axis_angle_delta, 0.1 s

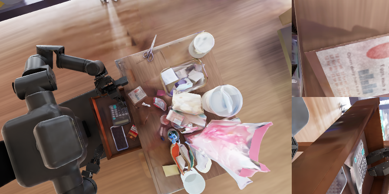R -5 -150 -93, 55 71 -44, 79 -61 0, 0. L 244 58 -69, 10 -56 -82, -5 -83 56, 45. Camera 380 -4 1177, 1 4 -100, 93 -38 0

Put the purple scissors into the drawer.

right position: 0.0 0.0 0.0
left position: 0.2 -0.2 0.3; rotation: 0.05 -1.00 -0.02 0.7; gripper: 4.7
